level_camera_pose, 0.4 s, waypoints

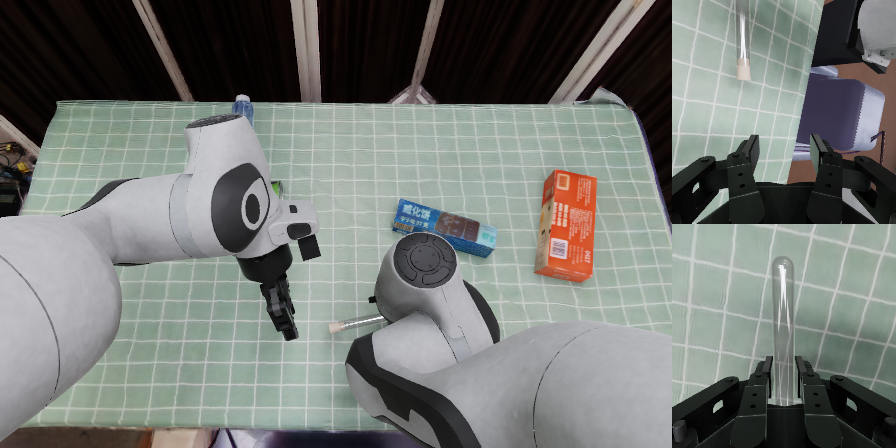R 103 777 131, 1 100 -1, 21 -2 -98, 19. L -75 678 107, 21 79 -57, 19 -61 -77, 46. Camera 834, 0 93 37, 100 0 0
R526694283501600499521498402019 L481669277521579443519439423046

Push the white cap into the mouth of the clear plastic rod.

R524701284500600500519500402001 L481668276521578441516438423047
